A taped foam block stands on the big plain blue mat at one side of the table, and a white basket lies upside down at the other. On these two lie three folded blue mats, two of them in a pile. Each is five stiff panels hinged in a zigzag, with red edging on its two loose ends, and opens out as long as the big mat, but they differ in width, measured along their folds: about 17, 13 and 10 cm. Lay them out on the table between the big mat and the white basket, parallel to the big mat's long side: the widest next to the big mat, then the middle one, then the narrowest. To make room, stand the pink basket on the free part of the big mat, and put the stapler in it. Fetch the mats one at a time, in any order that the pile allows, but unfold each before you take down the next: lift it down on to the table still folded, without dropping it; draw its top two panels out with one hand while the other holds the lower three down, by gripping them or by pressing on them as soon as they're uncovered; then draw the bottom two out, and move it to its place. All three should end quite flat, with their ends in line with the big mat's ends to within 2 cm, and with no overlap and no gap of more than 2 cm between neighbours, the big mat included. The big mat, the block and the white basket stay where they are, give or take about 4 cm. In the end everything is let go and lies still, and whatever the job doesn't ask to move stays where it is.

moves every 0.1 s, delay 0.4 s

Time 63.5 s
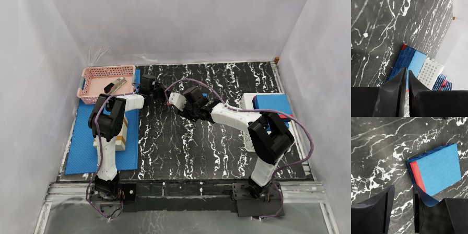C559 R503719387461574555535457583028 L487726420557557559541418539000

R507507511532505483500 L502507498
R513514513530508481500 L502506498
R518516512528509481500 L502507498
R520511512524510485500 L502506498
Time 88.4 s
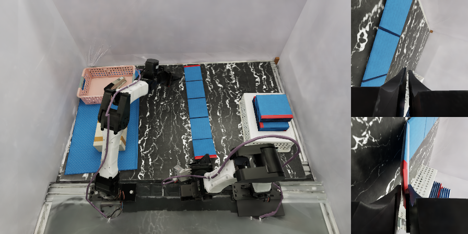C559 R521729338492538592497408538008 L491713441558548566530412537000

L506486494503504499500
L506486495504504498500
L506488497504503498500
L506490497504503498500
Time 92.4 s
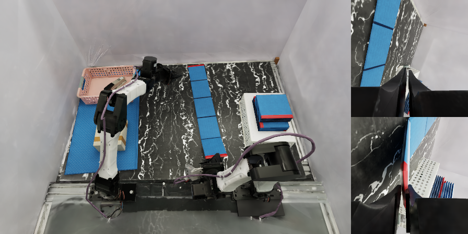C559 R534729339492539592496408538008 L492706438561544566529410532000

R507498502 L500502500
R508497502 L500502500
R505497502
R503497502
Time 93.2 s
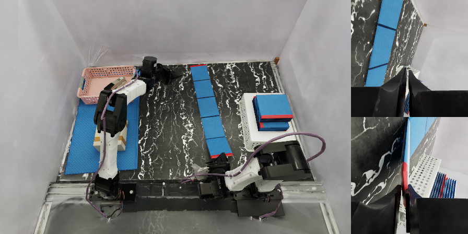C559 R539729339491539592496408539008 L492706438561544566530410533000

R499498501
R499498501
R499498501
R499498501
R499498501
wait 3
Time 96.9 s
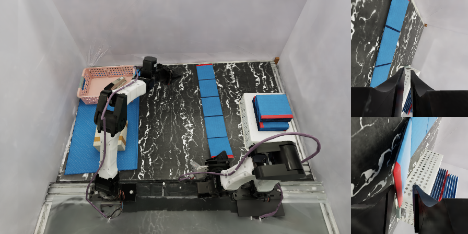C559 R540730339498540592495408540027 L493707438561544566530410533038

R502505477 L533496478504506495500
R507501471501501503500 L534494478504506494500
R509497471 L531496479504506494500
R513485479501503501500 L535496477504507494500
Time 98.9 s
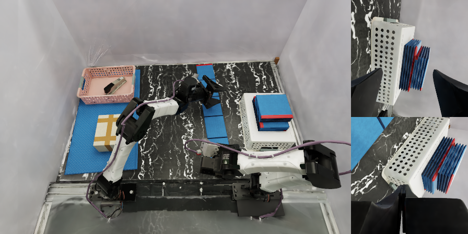C559 R554710344521555581525417550000 L545709404586527543522404515076

R524476511492503501500 L526487484505504493500
R521477510492500501500 L527488482505505492500
R521478511491499501500 L526488482505504492500
R526473513490500503500 L529487482506504491500
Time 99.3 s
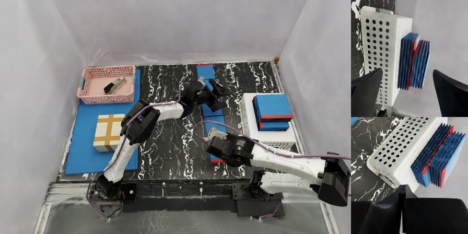C559 R563703349528561574530421554000 L552708400589521541518402511076

R520477511493500503500 L524488485505504492500
R517478513493497504500 L525488482506504492500
R516481516491495505500 L525488481506504491500
R522479521490497507500 L528487479507505490500
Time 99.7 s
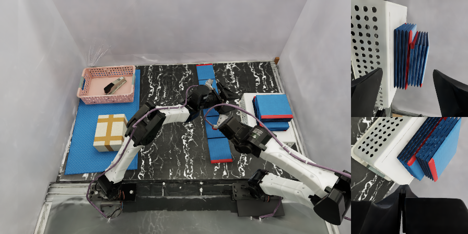C559 R572695352532568567537427557000 L560707394591516537514401508076

R516482518493497506500 L523488483505504491500
R513488522493494508500 L515489488504503493500
R514494524493493509500 L505489496503501495500
R521491530493496511500 L501487502503499495500
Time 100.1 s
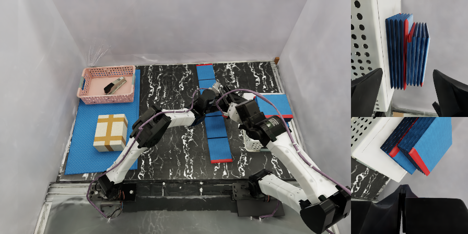C559 R581688357532573560544433559000 L568707388594510533509401503076

R515492525496496509500 L500487503503499496500
R512497526497494511500 L500488503502499496500
R515502525497495512500 L499490503502499497500
R523502530497497514500 L500492501
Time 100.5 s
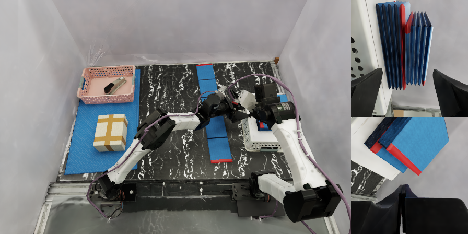C559 R589685363528581552551442563000 L572707384595507530507400502076

R518502524498498511500 L500495500
R516506523499496512500 L500497500
R516508521500496512500
R522508523501498514500
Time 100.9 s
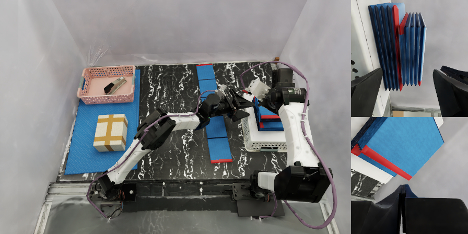C559 R597685371521586547557451565000 L572705384595504530504400500076

R520508520501499511500
R513508517502498511500
R508506514503497509500
R509504513503498509500
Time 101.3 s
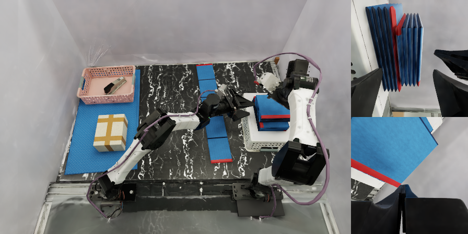C559 R606688377512589543564460565000 L572705384595503531504400500076

R510504511503498508500
R507503510503498507500
R503501508503498506500
R502500508503498505500
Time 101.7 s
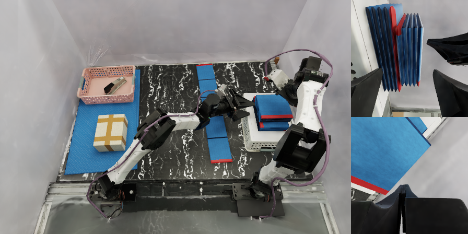C559 R612693380505591541568466565000 L572705384595503531504400500076

R502499508503498505500
R503500507503498505500
R503501507502499505500
R500500505502498504500
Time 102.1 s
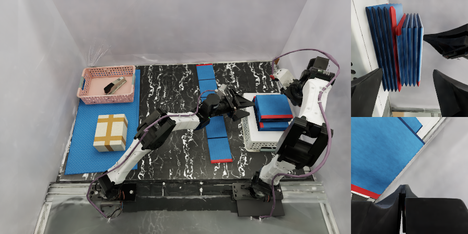C559 R615695382502591541571470564000 L572705384595503531504400500076

R497498505503498503500
R495497503503498503500
R495496503503498503500
R495496503503498502500
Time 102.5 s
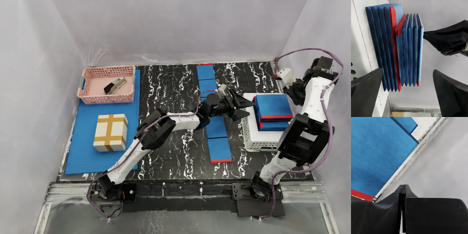C559 R618696383500591541572471563000 L572705384595503531504400500076

R496496503503498502500
R496496502502498502500
R497497501
R499497501
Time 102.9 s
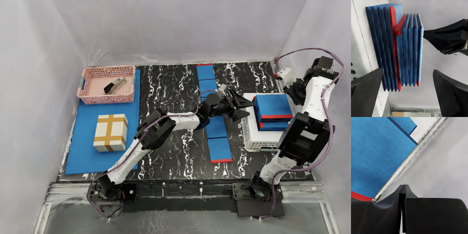C559 R617696384499591542572472564000 L572705384595503531504400500076

R500497500
R500497500
R500498499
hold
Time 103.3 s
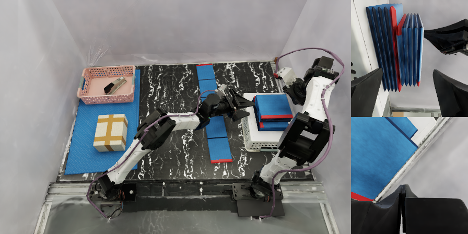C559 R617696384496590543571472564000 L572705384595504531504400500076

hold
hold
R501508499 L504498501
R502516500 L509498501
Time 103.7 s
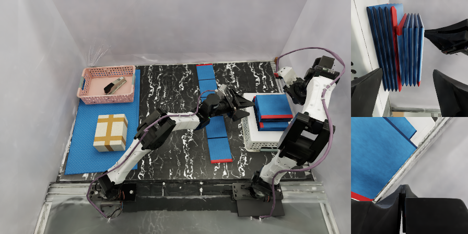C559 R617695384496590543571472564000 L572705384595504531504400500076

R502524500 L513497502
R503531500 L515500503
R500523502 L512512501
R497513504502500498500 L509525498497500504500
R492504505503500498500 L506535497496500505500
R486502503503500498500 L505537498496500505500
R483502501 L505534498496500505500
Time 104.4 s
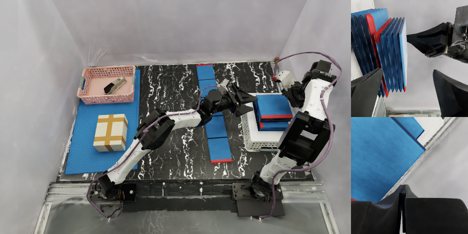C559 R616702383495591541572475565000 L574695386595498532499400496076

R482503501 L504532498497500504500
R485505501 L504528498497500504500
R489507500 L503517498
R490508499 L501504499
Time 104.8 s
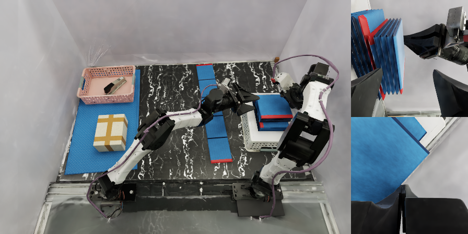C559 R614702384495590543571472565000 L575697386595499532500400497076

R489508499 L500494500
R487508498 L499492501
R486508498 L499492501
R490509497 L499492501501500498490
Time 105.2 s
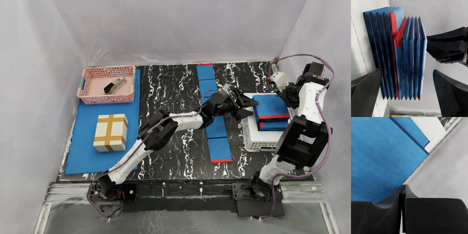C559 R611701384496589545570471565000 L576706385595505531505400501076

R493509497498502500500 L499493500501500498490
R496509497498502500500 L499493501501500498492
R496509497 L499493500
R496509497 L499493501
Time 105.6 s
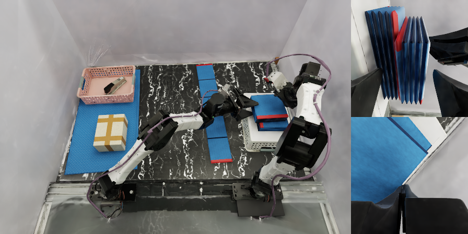C559 R609701385496589545570470565000 L576706385595505532505400501074

R496509497 L499494500
R496508497 L499495500501500499460
R496506498 L499496501500500500460
R497504499 L499497500500500500471
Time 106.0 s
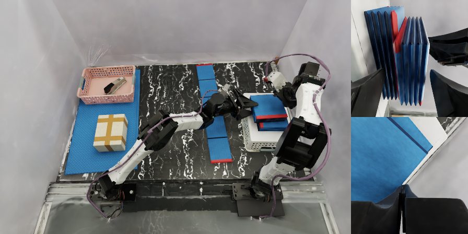C559 R609701385496589545570470564000 L576706385595504532504400500066

R498503499 L499500500500500501486
R497503499 L500501500500500501486
R497502499 L500500500500500501486
R497502499
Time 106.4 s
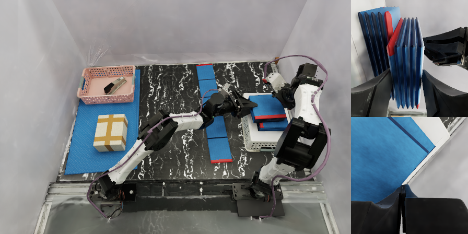C559 R608703384498589545571470564000 L576704385595502532502400500041

R498502499
R498502499
R498502499
R498502499
R498502499
R498502499
R498502499
R498502499
R498502499
R498502499
R498502499
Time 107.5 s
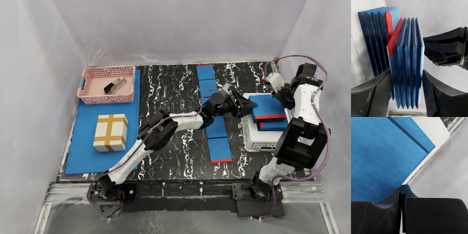C559 R608703384498590545571470563000 L576704385595502532503400500041

R498502499
R498502499
R498501499
R498501499
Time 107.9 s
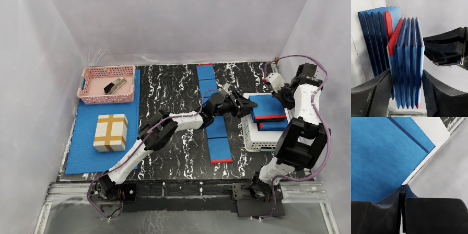C559 R608703384498590545571470563000 L576704385595503532503400500041

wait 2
R500486500 L500495500
R501471500 L500488500
R502456500 L500482500
R504459501 L500482500
R508446503503501497500 L494470500
R511436502503502496500 L488457500
R502435503507500492528 L475458506501501497490
R489442502511499490528 L464461512501502496490
R476458496511497489524 L456466519502502494490
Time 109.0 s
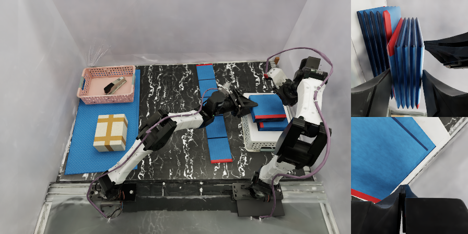C559 R605695383492591541571477566000 L576703385595507532507400501041

R485464497511499489500 L464476519502502494490
R488466497514501487500 L464485516502503495490
R489470497515502486500 L466487510503505495490
R482472499516502484500 L461487506503506496490
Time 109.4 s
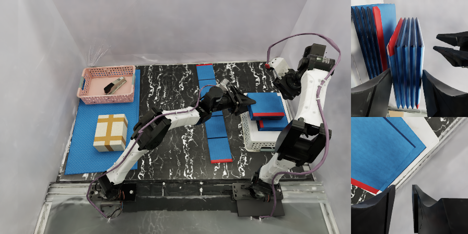C559 R599681384490590543567474570027 L569696387594510531510401503041

R489469505517502485500 L471479502505506494490
R492471509520503485500 L467477506506504494490
R492476511521504485500 L465483509506504495490
R484482511521503484500 L460491508505504496490
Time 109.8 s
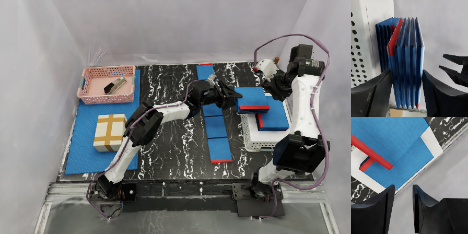C559 R586678380489588545559469574027 L557701394594515531514401507041

R488477514521504487500 L469489506505504495490
R491478518523505488500 L468490507506504495490
R492482521524506488500 L468489505507504495490
R485489520524505487500 L463491504507505496490
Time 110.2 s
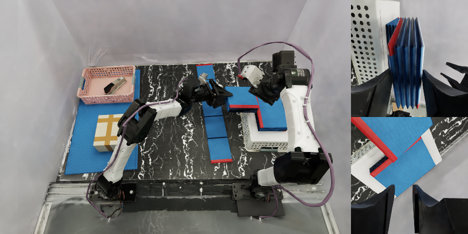C559 R575678377492586550550460577027 L546701397594518531516402507041

R488483521523505490500 L469488504507504496490
R490482524525507491500 L468490506507503496490
R490482526526507492500 L467493505507503496490
R483488525527506492500 L463499503506504497490
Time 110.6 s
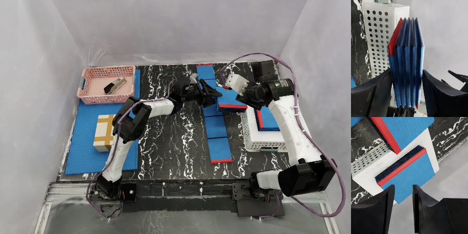C559 R565682376494584554539452578027 L536706400593521530519402509041

R486483524525506494500 L471496502506504497490
R486481526526507496500 L469497504507503497490
R485480528527508497500 L468497503507503497490
R477486526527506496500 L464501501506504498490
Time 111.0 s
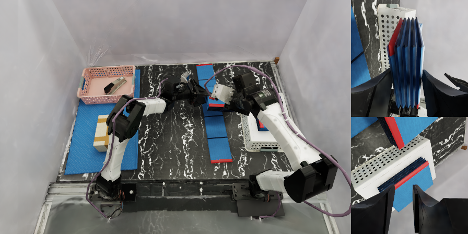C559 R556688375497581559529444578027 L525709404592523531522403509041

R482484525524506497500 L470498502506504497490
R482486526524507498500 L468499503507503497490
R480486526525508499500 L468501501507503498490
R473490524525506499500 L464506499506504498490
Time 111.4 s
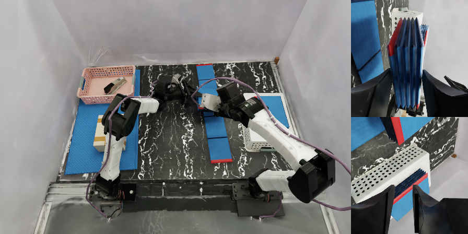C559 R547693376498576565520436574027 L514714406591526532524403509041

R478486523523506501500 L471501499506504498490
R479485524524507502500 L469501501506503498490
R477483524525507503500 L468504499506503498490
R469488522525506502500 L464509497505504499490
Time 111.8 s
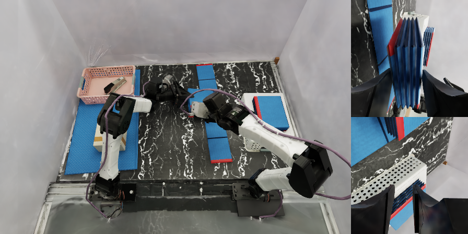C559 R537699376498571570511430571027 L504718408590528534527404508041

R476486521522506503500 L470506497505504498490
R476485522522507504500 L481505497505504497490
R475484522523507505500 L494508493503505497490
R468488522523505505500 L501513491502505496490
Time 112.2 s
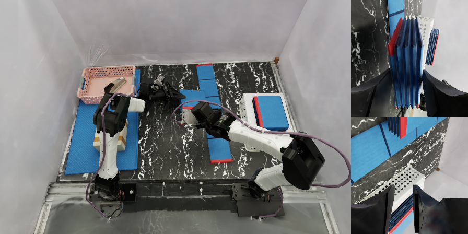C559 R528705377497566575504425566027 L493722410589529536529404507041

R475487519521505505500 L504512491502505496490
R476487521521506505500 L504515491501505496490
R474485522521506506500 L504520491500505497490
R467489523521505506500 L503524490499505497490
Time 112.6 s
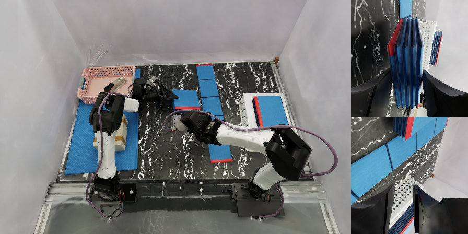C559 R518711377495561579499421561027 L487723412588529538530405505041

R474485521519505506500 L503522490499505497490
R472482524520506508500 L503520490499505497490
R469479527521506510500 L503517490499504497490
R462484528521505510500 L503517491499504497490
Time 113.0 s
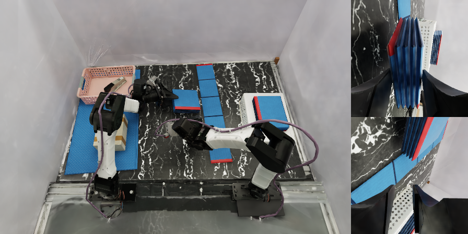C559 R510719377492558581493419558027 L487724412588528538529404502041

R468481525520505510500 L503517491499504497490
R471477526519506511500 L503517491499504497526
R474473527519507512500 L503517491499504497526
R475473528519507512500 L503516491499504497522
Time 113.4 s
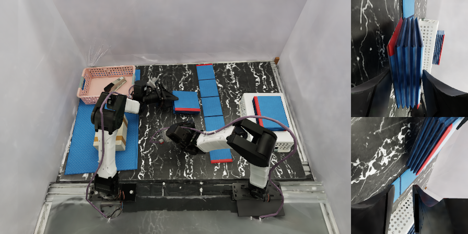C559 R502727378490556582488417555027 L487726412588528538529404502041

R478475526518507511500 L503517490498504497500
R482474523517508511500 L503519490497504497500
R483470523516508511500 L503518490497504497500
R485468523516509512500 L503518490497504497500
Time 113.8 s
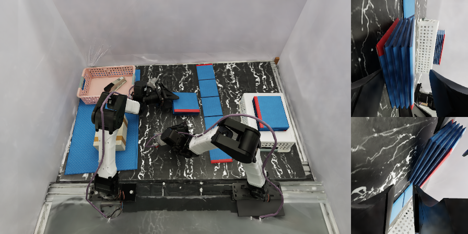C559 R495733379487553584486415551027 L487727412588527538529404501066

R487467523516509511500 L502518490497504497500
R490468522515509511500 L502517490497504497500
R492468520514509510500 L502513492492502502500
R494468519513509510500 L501505496488501507500
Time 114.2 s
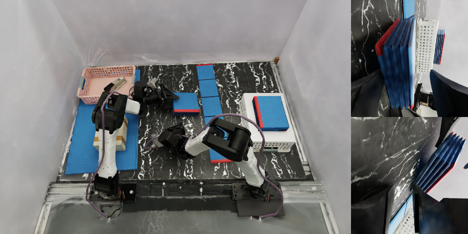C559 R491736380485551585485414549027 L487727412589527538529404501066

R495468518513509510500 L501497499488500510500
R495468518512509510500 L501496499490500509500
R495468518512509510500 L500495498494499507500
R496470517512508509500 L500494499497499505500
